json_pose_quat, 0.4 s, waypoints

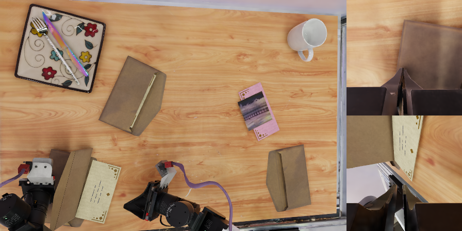R 178 181 74, 19 81 -55, -12 -54 -83, 11. L 256 413 27, 61 0 -80, -7 -100 -6, 0. Camera 448 204 857, -2 -18 -98, 1 -98 18
{"right": {"position": [0.178, 0.181, 0.074], "rotation": [0.468, -0.876, 0.098, -0.057], "gripper": 0.011}, "left": {"position": [0.256, 0.413, 0.027], "rotation": [0.017, -0.946, 0.045, -0.320], "gripper": 0.000}}

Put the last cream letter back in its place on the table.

{"right": {"position": [0.184, 0.207, 0.025], "rotation": [0.456, -0.879, 0.122, -0.065], "gripper": 0.012}, "left": {"position": [0.245, 0.398, 0.018], "rotation": [-0.015, -0.953, 0.039, -0.300]}}
